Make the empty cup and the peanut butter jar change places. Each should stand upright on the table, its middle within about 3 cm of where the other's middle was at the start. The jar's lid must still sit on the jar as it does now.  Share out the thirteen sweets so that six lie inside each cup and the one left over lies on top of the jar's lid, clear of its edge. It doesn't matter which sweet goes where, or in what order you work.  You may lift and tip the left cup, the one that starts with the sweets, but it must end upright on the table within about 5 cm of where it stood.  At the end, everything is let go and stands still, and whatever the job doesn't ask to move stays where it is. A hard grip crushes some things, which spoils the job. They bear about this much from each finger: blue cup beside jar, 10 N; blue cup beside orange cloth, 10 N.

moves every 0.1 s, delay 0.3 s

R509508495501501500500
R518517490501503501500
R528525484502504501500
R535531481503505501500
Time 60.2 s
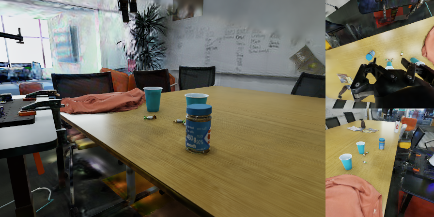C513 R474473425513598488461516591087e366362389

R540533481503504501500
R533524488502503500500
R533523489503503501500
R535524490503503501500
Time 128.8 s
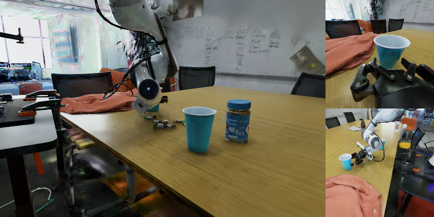C513 R486554512500533594600501500088e448434403

R494486471482480487500
R499486471480480488500
R502487472479480488500
R503488472478481488500
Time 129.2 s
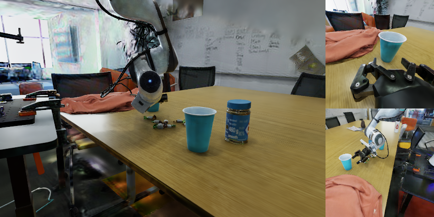C513 R485552501493543590599492511088e446425401

R503490472478481488500
R503491472479481488460
R504492472479481488460
R505493471479481488460
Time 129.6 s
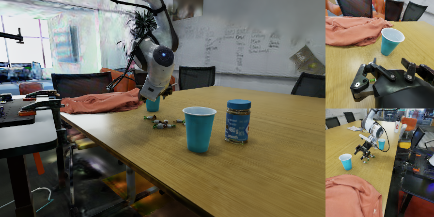C513 R489547492485562577594484530088e442413405

R506493471479481488462
R506494472478480488471
R506494473478480488480
R507494473478481488489
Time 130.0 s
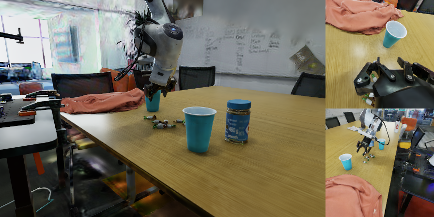C513 R494543482483578561586481548057e436404411

R507494473479481488500
R508495472479481488500
R509496472479480488500
R504500481484485492500
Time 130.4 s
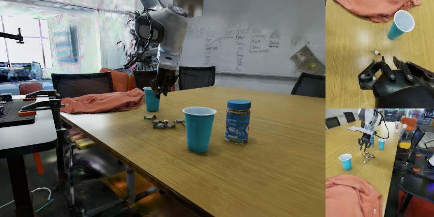C513 R498539473485590540574483565036e430398416

R503501484485486493500
R503502484486486493500
R504502483486486493500
R501504489489489495500
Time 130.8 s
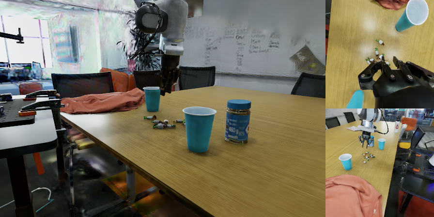C513 R502536465490597523563488576036e426395421

R500504492491490496500
R500504493491490496500
R500505493491490496500
R500505493491490496500
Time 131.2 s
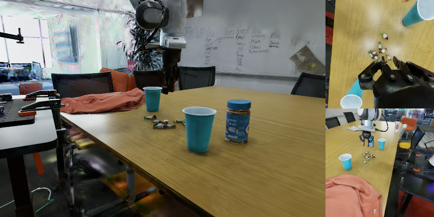C513 R505534461494599513557493582036e424394423

R499505494492490496500
R499505495492490496500
R499505495492491497500
R498505498494492498500
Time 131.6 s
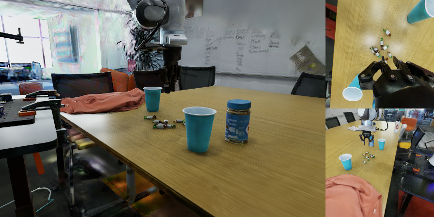C513 R506533458497600507553496585036e422393424

R497506500495493499500
R496507502496494499500
R496508502497495500500
R495508502497495500500
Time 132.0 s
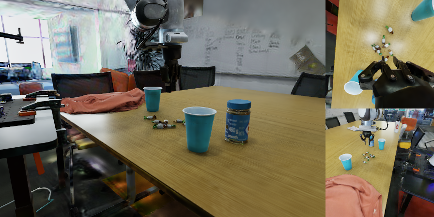C513 R507532456499600503550498587036e421393425

R495508502497495500500
R496508503497495500500
R498507503498497500500
R500506502
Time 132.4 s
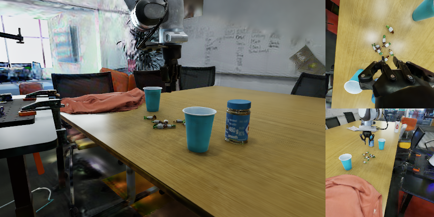C513 R506532456499600501548499588036e421393426

R502505501
R503504500
R503503500
R504502501
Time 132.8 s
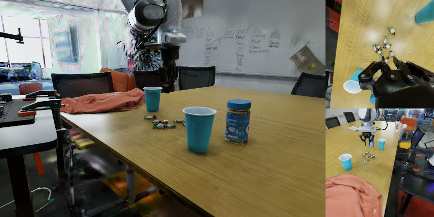C513 R505533456499600499545501589036e421393426

R504500501
R504500501
R503499501
R502500500
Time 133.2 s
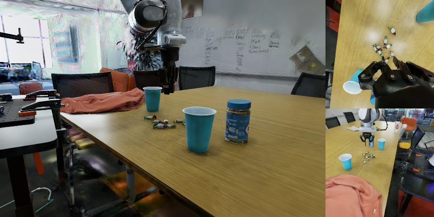C513 R505534456500600499546501589036e421393427

hold
hold
hold
hold
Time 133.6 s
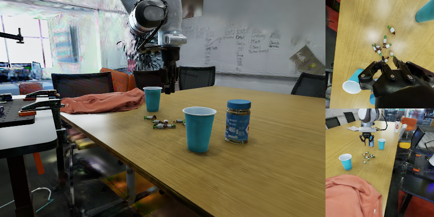C513 R506534457500600499546501589036e421394427

hold
hold
hold
R505508505500498500500
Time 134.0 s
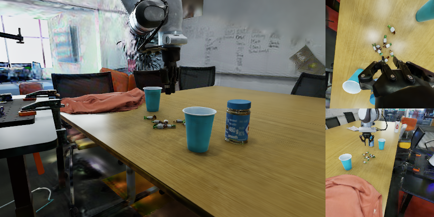C513 R506534456500600499546501589036e422395427

R511516509500496500500
R519527515500493500500
R525535519500491501500
R523531516500492501500
R521536513500492501500
R519540512500492501500
R514533510501492501500
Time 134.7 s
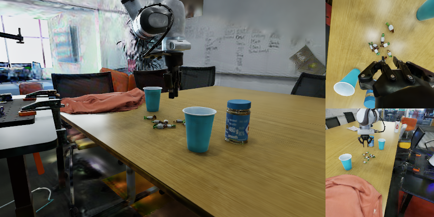C513 R511541461500600499541501591036e426401429

R510538507501494501500
R507541505501496500500
R506533503501497500500
R506529504
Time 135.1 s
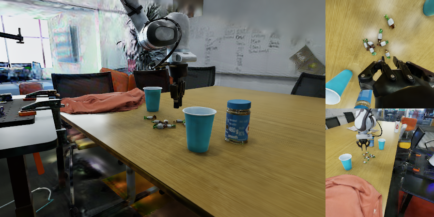C513 R515552463500600499536501593036e431411431

R506525504501498498500
R506520505501498498500
R505518505501498498500
R505512505502498498500
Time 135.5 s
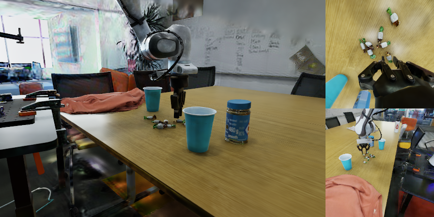C513 R515562462498600498536502593036e434419431

R505507504502498498500
R505503503
R504500503
R504500503
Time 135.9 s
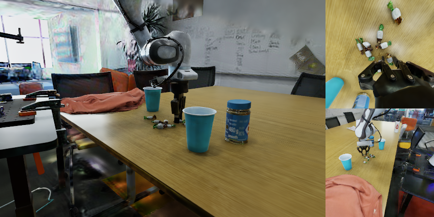C513 R515566463498600498535502594036e435422432

R502500503
R501501502501499499464
R500501501500500500464
R499501500500500500467
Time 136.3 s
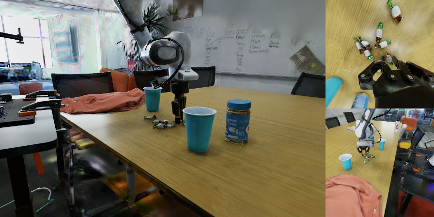C513 R516566463499600499534501594036e435423432

R499500500500500500477
R499500500500500500480
R499500500500500500480
R499500500500500500480
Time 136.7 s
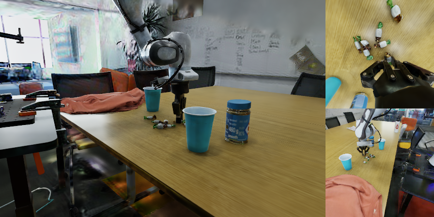C513 R516566464500600500534500594021e435423432

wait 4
R499488501
R499475501500502500490
R492459513500504500490
R483445525500506501490
R471439537499508502490
R461439542498509503490
R457443543497509503490
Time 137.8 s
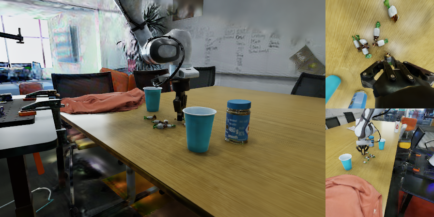C513 R518560467502600501535498594021e433419433

R455447542497510503490
R459455535497510503490
R464462529497509503490
R468467523497508502490
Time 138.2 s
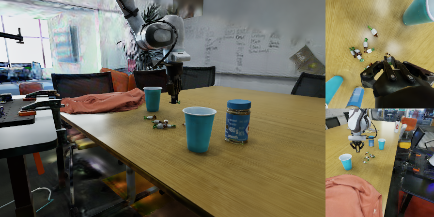C513 R511547483502600502540497592021e427411437

R470470522497508502490
R470471523496508502490
R470472524496508502490
R472474525496508502490
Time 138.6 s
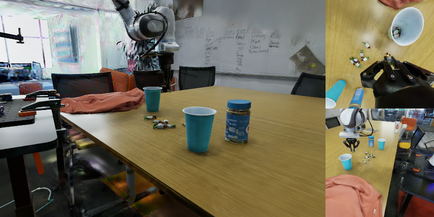C513 R501537498502600503546497589021e419405441

R476478524496507502490
R480482520496506502490
R485485515496506501490
R489487510496505501490
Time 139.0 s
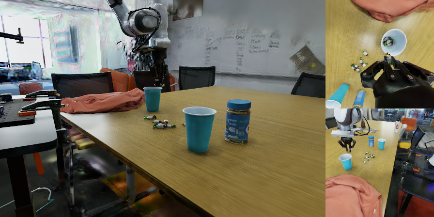C513 R493532508501600503551497586021e414403444

R492492505496505501490
R494496502496504501490
R496499501496504500490
R496502501496504500490
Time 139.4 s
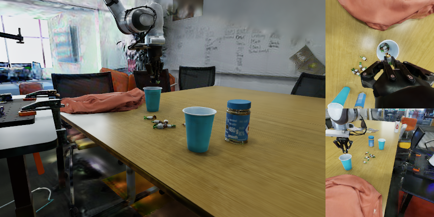C513 R489530515500600503553497585021e412403446

R497503502496504500490
R498504503496503500490
R499504503496503500490
R500502501496503500490
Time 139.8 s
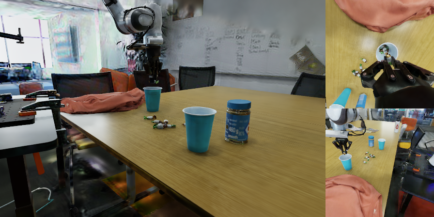C513 R487530516500600503555498584021e411403447

R501500499497503500490
R501498498497503500490
R502497498497502500490
R502497498497502500490
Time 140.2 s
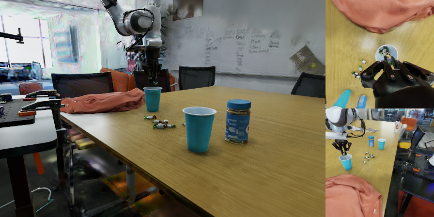C513 R486532517500600502555498583021e411405448

R502497498497502500490
R501497497497502500490
R501498497497501500490
R500499498
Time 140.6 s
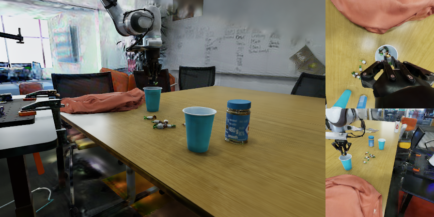C513 R487532517500600502556498583021e411405448

hold
hold
hold
hold
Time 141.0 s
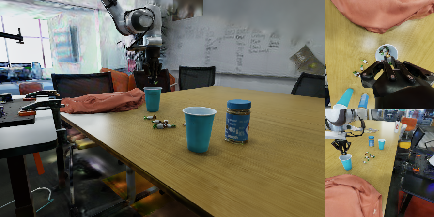C513 R487531517499600500557500582021e411405448

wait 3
R498509500
R496518500
R496529500
R497537502
R499538505
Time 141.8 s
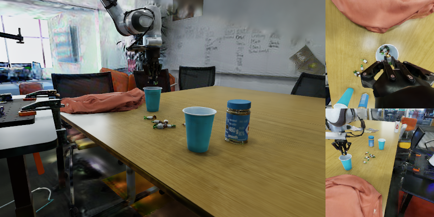C513 R486532516499600499557501582021e411406449

R501537507503500499490
R502525508503501499514
R503514509504501499510
R503505509504501499510
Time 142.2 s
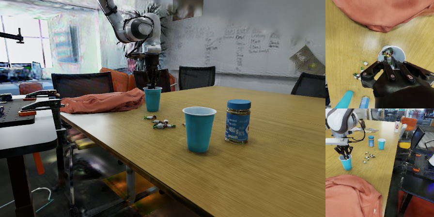C513 R485543515499600496556504583021e412411451

R503500508504501499500
R502500507504501499500
R501501506504501500500
R500501505503501500500
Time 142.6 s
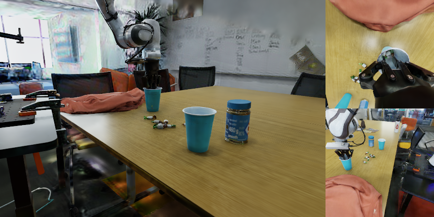C513 R485546515499600496556503583030e413414452

R499502503
R499502501
hold
hold
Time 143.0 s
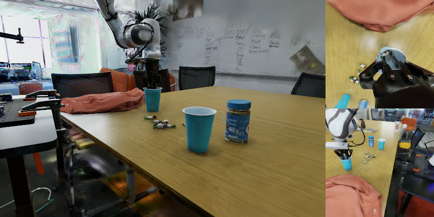C513 R486546517500600498557501582030e413414452

hold
hold
R499486499
R499472499
